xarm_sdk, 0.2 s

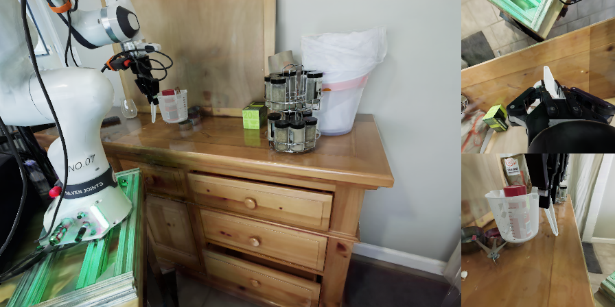R 197 358 156, 9 5 -100, -51 86 0, 28. Camera 217 -590 350, 25 85 -46, 94 -32 -10
arm.set_servo_cartesian([196.6, 358.5, 155.6, -179.9, 5.7, -149.6])
arm.set_gripper_position(278)

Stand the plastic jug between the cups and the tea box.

arm.set_servo_cartesian([233.9, 334.8, 159.3, -180.0, 7.8, -149.6])
arm.set_gripper_position(0)
